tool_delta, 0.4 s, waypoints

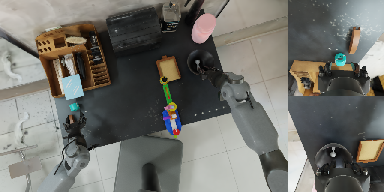R 305 1047 273, -18 83 52, -96 -5 -26, 25. L -359 1087 33, -28 71 65, -92 -1 -39, 68. Camera 1150, 1 99 12, 100 -1 0

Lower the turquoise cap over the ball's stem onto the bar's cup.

R516484534513512509499 L500500500500500500501
